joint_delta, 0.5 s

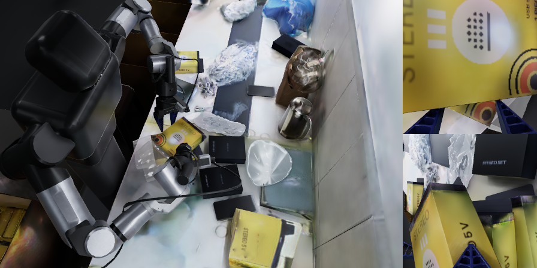R joints -46 -41 51 -101 -87 47 -59, 323 74 164, 5 81 -59, 23 -58 -78, 0. L joints 4 80 -17 -142 75 52 70, 205 161 168, 13 -53 -84, -49 -77 41, 57. Camera 491 -474 1159, -11 54 -84, 98 21 0

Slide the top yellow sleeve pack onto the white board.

R543436468467465491473500 L356408416518463596456501
